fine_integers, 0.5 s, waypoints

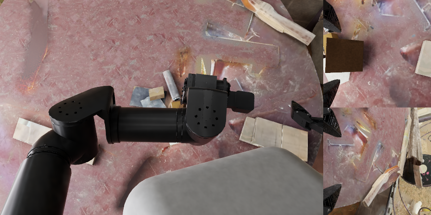R 380 -341 198, 79 22 -58, 27 -96 0, 92. L 365 -49 59, 1 0 -100, -99 16 -1, 92. Camera 139 49 854, 31 0 -95, -1 -100 0
38013,-34080,19804,-26629,-3662,-13752,9240,36472,-4869,5904,-20389,23841,-81,9240

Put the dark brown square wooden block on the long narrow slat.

38013,-34079,19804,-26629,-3662,-13752,9240,36473,-4980,3245,-20379,23846,-78,9240
